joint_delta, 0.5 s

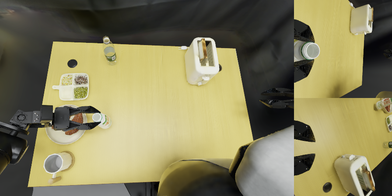R joints 26 -48 -39 -126 -8 36 87, 330 -366 253, 27 59 -76, 91 -43 0, 27. L joints 102 80 59 -91 51 -41 -64, 252 361 207, 11 -86 -49, -99 -11 -1, 37. Camera 150 201 866, 28 -7 -96, -2 -100 7

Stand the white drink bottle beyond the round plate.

R500500500500500500500501 L512535456560513450519525
